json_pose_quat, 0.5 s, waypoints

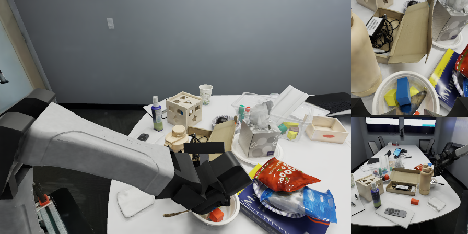R 407 -168 124, 72 33 -61, 53 -83 17, 46. Camera 123 -333 569, 59 62 -52, 70 -71 -4
{"arm": {"position": [0.407, -0.168, 0.124], "rotation": [0.047, -0.850, -0.288, -0.438], "gripper": 0.046}}

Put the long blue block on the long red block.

{"arm": {"position": [0.420, -0.156, 0.120], "rotation": [0.070, -0.837, -0.307, -0.448]}}
